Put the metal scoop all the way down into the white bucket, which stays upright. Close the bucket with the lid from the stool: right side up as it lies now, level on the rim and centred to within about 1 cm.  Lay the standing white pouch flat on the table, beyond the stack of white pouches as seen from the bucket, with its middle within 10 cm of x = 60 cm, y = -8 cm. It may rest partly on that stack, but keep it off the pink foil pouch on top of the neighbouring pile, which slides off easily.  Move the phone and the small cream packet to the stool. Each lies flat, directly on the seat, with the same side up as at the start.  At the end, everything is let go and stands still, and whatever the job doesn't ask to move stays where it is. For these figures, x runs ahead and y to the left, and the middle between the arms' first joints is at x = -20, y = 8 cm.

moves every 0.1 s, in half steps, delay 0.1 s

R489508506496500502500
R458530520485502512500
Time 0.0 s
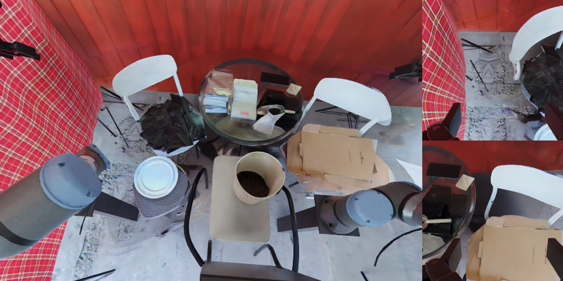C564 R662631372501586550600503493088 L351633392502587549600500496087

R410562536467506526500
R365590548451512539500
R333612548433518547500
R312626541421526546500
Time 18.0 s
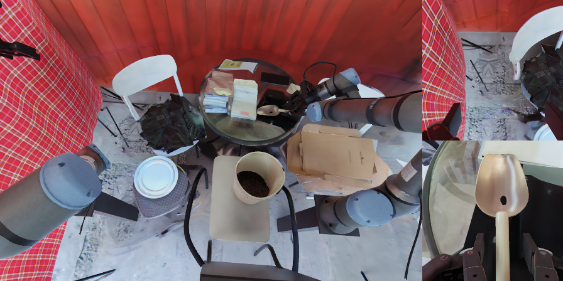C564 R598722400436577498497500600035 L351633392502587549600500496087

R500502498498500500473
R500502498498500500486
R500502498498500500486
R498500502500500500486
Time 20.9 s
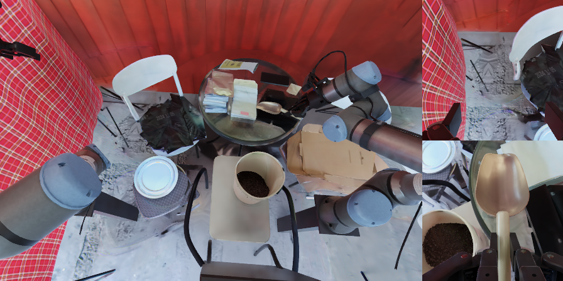C564 R587690374450586508545518588014 L351633392502587549600500496087

R478518471483516496490
R474520467481518494490
R471524461479522493490
R470524457479524491490
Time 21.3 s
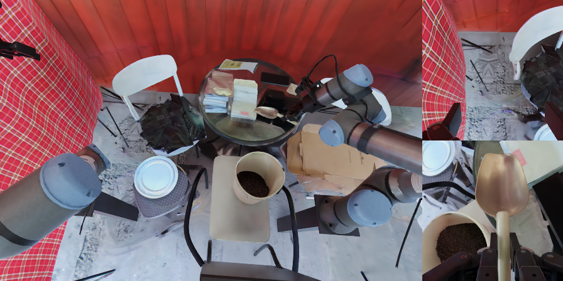C564 R583693369453588504555526580014 L351633392502587549600500496087

R470528452476526489490
R469528450476528489490
R469530446476530487490
R470532443476532485490
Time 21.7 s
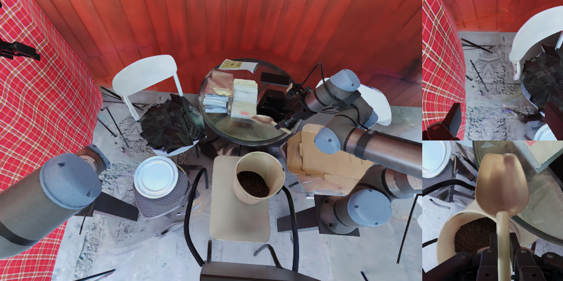C564 R577698360459591498569532565014 L351633392502587549600500496087

R472530441478534483490
R474530441478536483490
R476530439480536482490
R478530438482536482490
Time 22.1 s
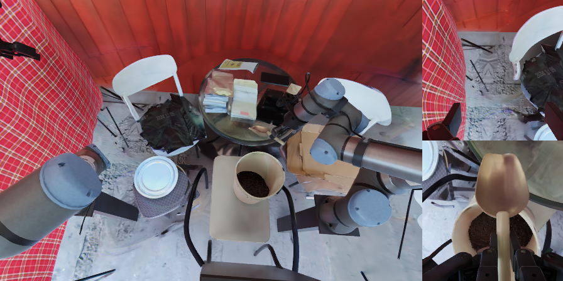C564 R572703350468594493585532543014 L351633392502587549600500496087

R482530438483536480490
R484530440485536480490
R488528441487536479490
R489526443491536481490
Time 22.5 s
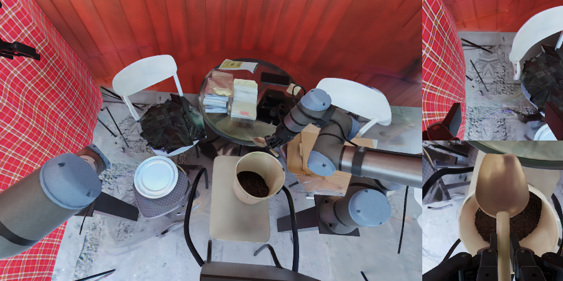C564 R569708339478597490595524519014 L351633392502587549600500496087

R493524446493536481490
R493524448496534482490
R496522452496532482490
R498520456498530484490
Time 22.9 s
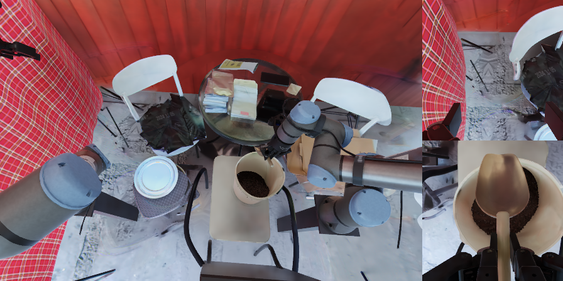C564 R567712330487599490599513497014 L351633392502587549600500496087

R499518460500530484490
R501518464500526486490
R500516468500524488490
R503514473501520490490
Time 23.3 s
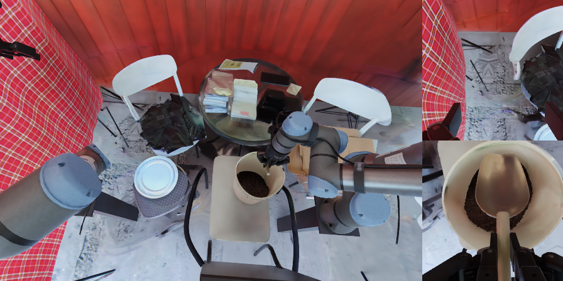C564 R567715324493599491598505482014 L351633392502587549600500496087

R503512477503518492490
R504510481503514494490
R502506486501510496490
R503504492501506496490
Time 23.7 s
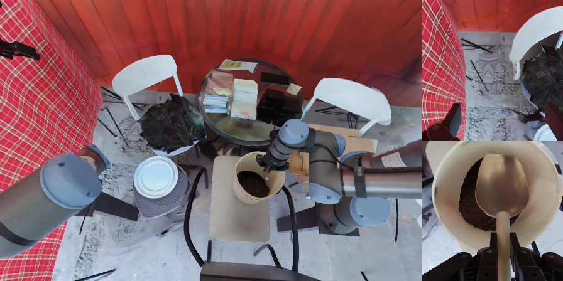C564 R567717320497600493596501471014 L351633392502587549600500496087

R501502496
hold
hold
hold
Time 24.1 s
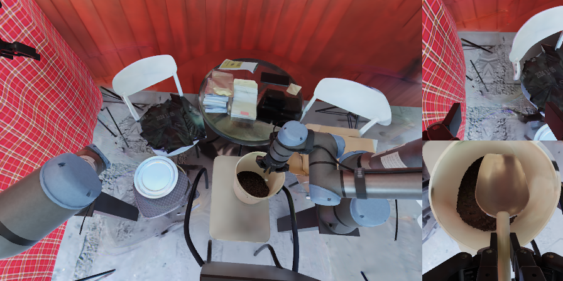C564 R567717319498600494595499470014 L351633392502587549600500496087

hold
R498506502
R490522503
R478544505
R472570506
R471592506
R472610506
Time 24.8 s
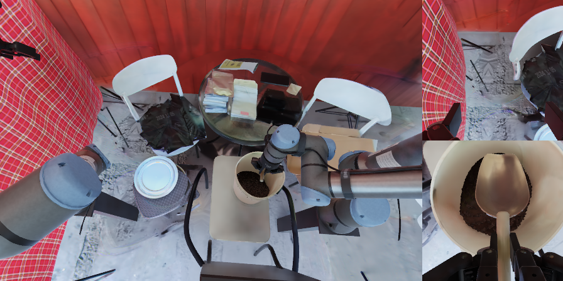C564 R563725320498600494595500470014 L351633392502587549600500496087

R480622505
R488628502
R500630500
R510628499
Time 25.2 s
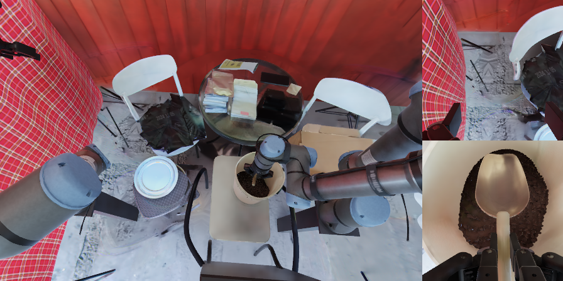C564 R559750320498600494595500470014 L351633392502587549600500496087

R522620497
R529608494
R531590494
R531574494
